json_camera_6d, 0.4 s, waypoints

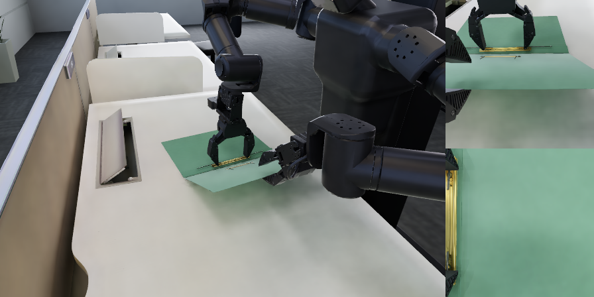R 29 53 1118, 0 86 51, 90 -22 38, 108. L 118 57 865, -33 23 92, 28 95 -14, 31. Camera 609, 0 -86 -51
{"right": {"position": [0.029, 0.053, 1.118], "rotation": [-0.441, -0.460, 0.771, 0.898, -0.223, 0.380], "gripper": 0.108}, "left": {"position": [0.118, 0.057, 0.865], "rotation": [0.900, -0.216, 0.378, 0.285, 0.949, -0.136], "gripper": 0.031}}

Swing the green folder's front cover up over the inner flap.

{"right": {"position": [0.032, 0.040, 1.112], "rotation": [-0.421, -0.444, 0.791, 0.907, -0.227, 0.355], "gripper": 0.097}, "left": {"position": [0.116, 0.047, 0.863], "rotation": [0.901, -0.212, 0.379, 0.281, 0.950, -0.135], "gripper": 0.030}}
